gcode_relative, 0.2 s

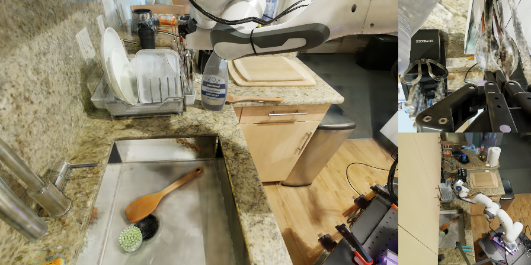R 922 166 422, 71 -22 -67, 39 92 11, 8. Camera 275 599 670, 59 -44 -68, -58 -82 3

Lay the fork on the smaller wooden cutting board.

G91 G1 X-0.7 Y0.8 Z31.5 A-1.7 B-2.8 C0.1 S0.1
